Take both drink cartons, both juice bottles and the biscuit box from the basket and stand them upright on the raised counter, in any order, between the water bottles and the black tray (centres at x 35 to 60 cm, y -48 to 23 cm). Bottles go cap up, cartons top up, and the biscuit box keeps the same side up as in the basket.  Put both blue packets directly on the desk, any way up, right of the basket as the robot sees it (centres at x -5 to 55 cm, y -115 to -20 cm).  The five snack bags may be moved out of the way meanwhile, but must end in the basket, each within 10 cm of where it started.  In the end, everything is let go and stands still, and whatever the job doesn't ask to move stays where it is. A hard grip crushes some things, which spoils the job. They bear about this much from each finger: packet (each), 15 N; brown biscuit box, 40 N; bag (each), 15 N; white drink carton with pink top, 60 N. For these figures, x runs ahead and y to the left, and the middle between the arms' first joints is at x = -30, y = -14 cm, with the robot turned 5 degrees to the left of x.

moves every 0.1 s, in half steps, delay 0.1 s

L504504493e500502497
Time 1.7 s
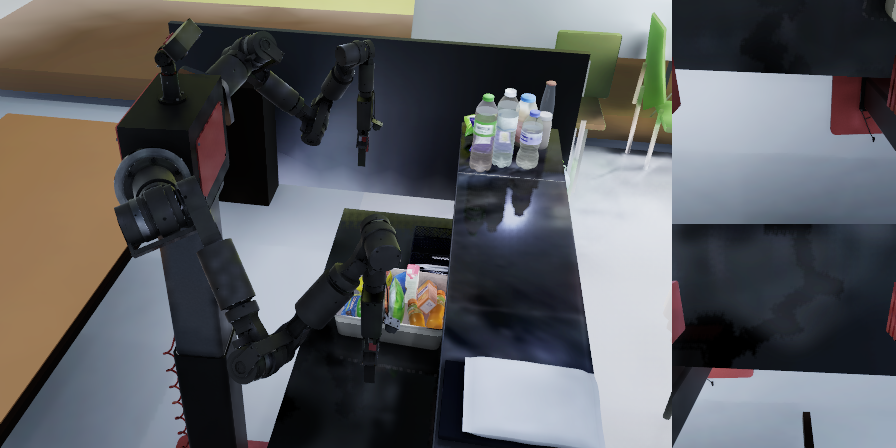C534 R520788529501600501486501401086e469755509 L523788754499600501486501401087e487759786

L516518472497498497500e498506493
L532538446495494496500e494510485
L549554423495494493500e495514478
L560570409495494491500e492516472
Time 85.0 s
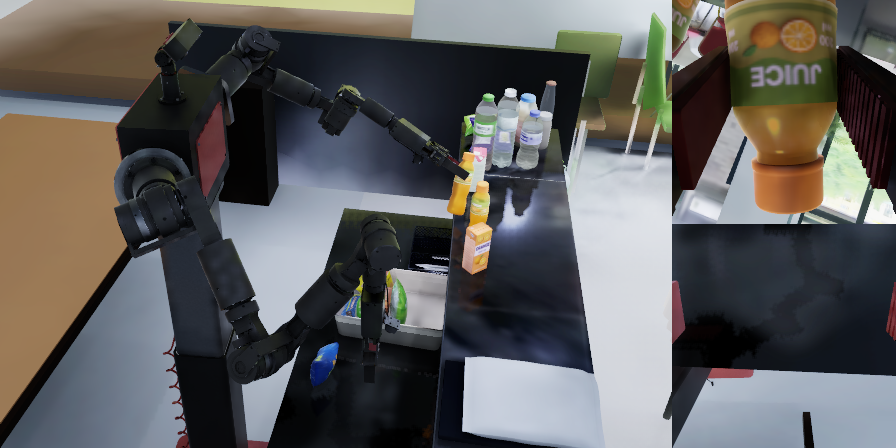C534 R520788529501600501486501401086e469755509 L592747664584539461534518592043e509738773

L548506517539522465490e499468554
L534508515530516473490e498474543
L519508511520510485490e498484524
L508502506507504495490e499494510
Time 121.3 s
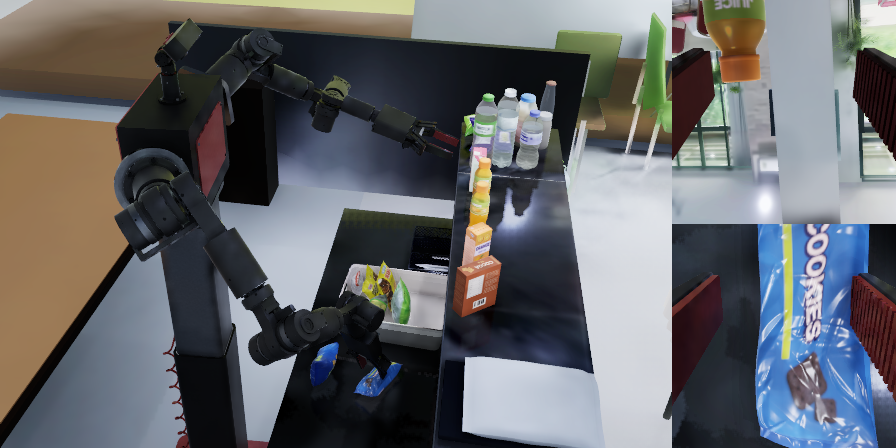C534 R527868607522593531581500442058e469755513 L582738682590527466537492593063e501741787

R501474498
R501482498
R501482498
R500474500
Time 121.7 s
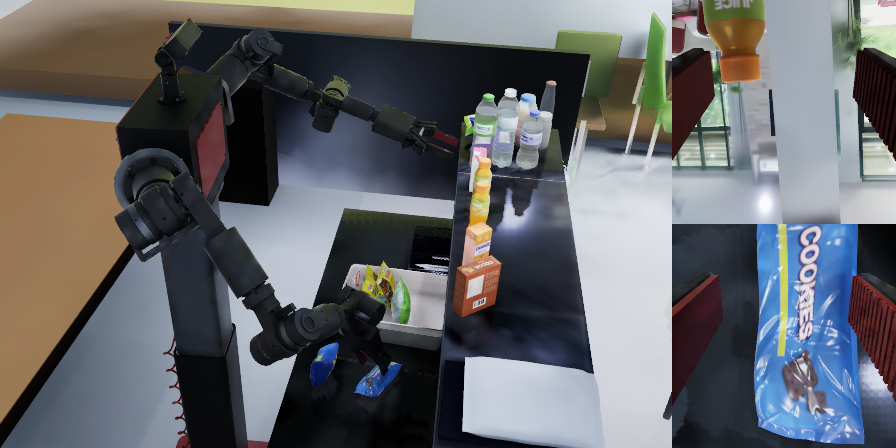C534 R527865607522593530581500442058e469753512 L582738682590527466537492593063e501741787

R502482501
R502482501
R500476500
R501482498
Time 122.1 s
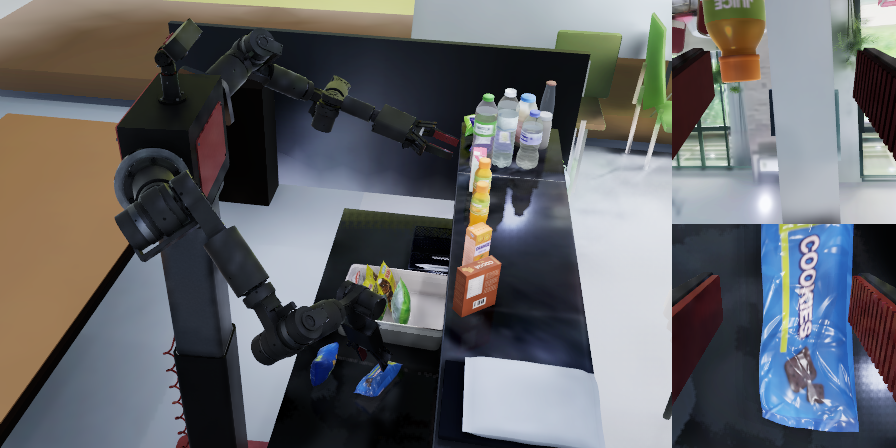C534 R527860607522593530581500442058e470752511 L582738682590527466537492593063e501741787

R501494498
hold
hold
hold
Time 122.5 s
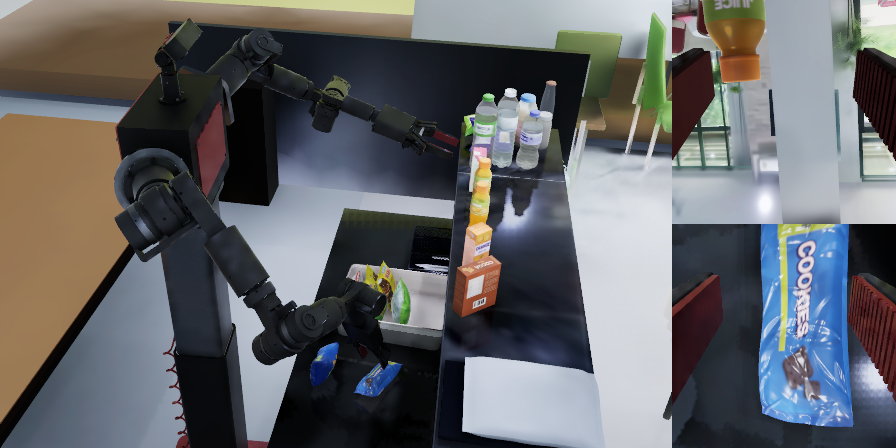C534 R527859607522593531581500442058e471751510 L582738682590527466537492593063e501741787

hold
hold
hold
hold
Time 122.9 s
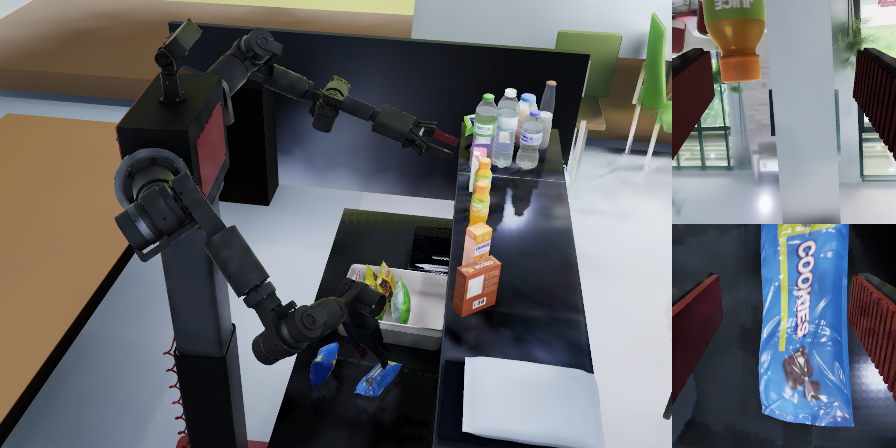C534 R527859607522593530581500442058e471751510 L582738682590527466537492593063e501741787

hold
hold
hold
hold
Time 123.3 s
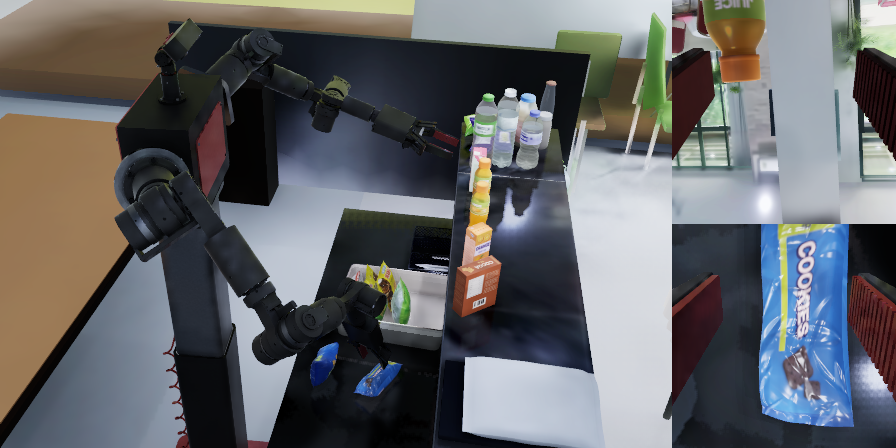C534 R527859607522593531581500442058e471751510 L582738682590527466537492593063e501741787

hold
hold
hold
hold
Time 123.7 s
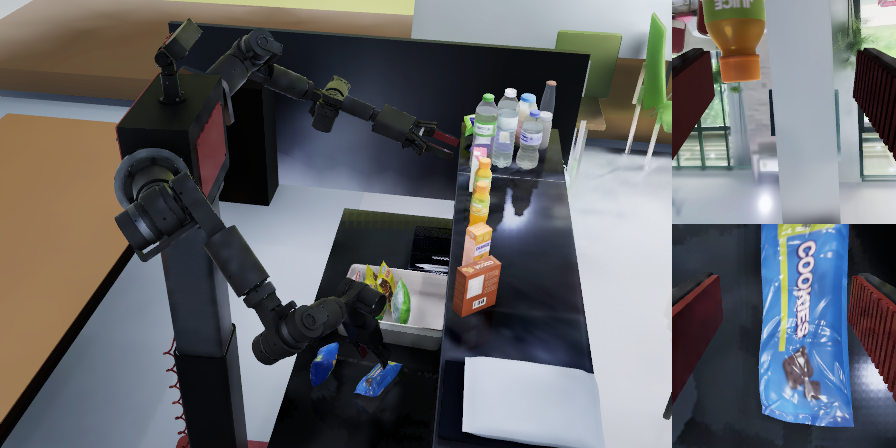C534 R527859607522593531581500442058e471751510 L582738682590527466537492593063e501741787

done
